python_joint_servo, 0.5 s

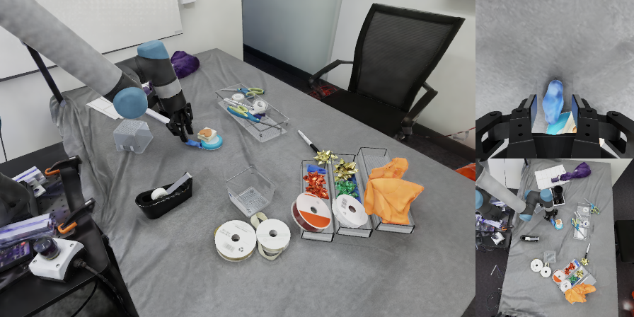R joints -191 -64 121 -155 -97 -140, 545 -4 49, 12 -15 -98, 79 62 0, 38. Camera 286 -715 599, 40 62 -68, 82 -57 -4
arm.servo_j([-3.341, -1.115, 2.109, -2.711, -1.695, -2.446])
arm.gripper.move(0.038)

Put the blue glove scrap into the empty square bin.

arm.servo_j([-3.377, -1.086, 2.055, -2.592, -1.625, -2.402])
arm.gripper.move(0.034)
